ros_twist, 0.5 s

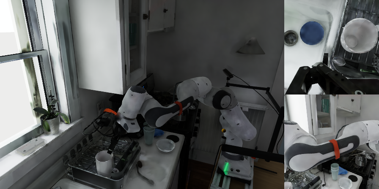R 516 618 294, 36 20 -91, 42 -91 -4, 77. Camera -2 1187 879, 47 -80 -37, -86 -51 0

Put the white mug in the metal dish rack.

twist: {linear: {x: -0.002, y: -0.002, z: 0.003}, angular: {x: 0.00, y: 0.00, z: 0.00}}
gripper: {position: 0.088}
